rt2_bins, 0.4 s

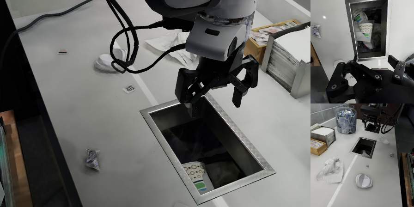R 493 -118 143, 0 -3 -100, 100 -7 0, 88. Camera 194 -568 653, 27 68 -68, 93 -37 0

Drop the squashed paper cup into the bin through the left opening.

0 128 128 128 128 128 128 1
